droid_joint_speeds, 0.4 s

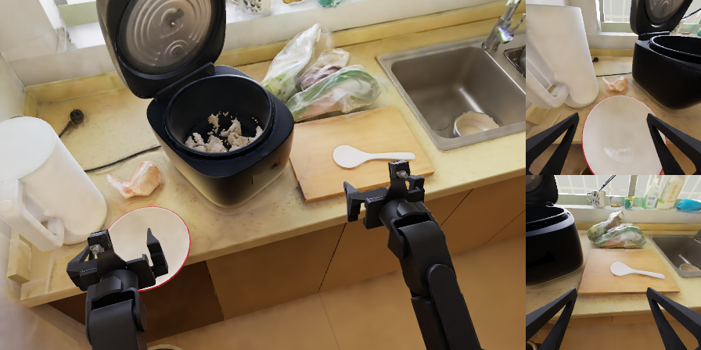R joints 1 6 -3 -114 -5 -1 43, 446 -245 147, 94 -4 -35, -3 -100 2, 99. L joints -1 -6 2 113 6 0 -43, 449 239 146, 94 1 -34, 1 -100 -1, 99. Camera 113 71 773, 54 -15 -83, -27 -96 0

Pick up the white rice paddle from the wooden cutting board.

[-0.20, 0.36, -0.01, 0.13, -0.25, 0.32, 0.35, 0.56, 0.00, 0.00, 0.00, 0.00, 0.00, 0.00, 0.00, 0.01]
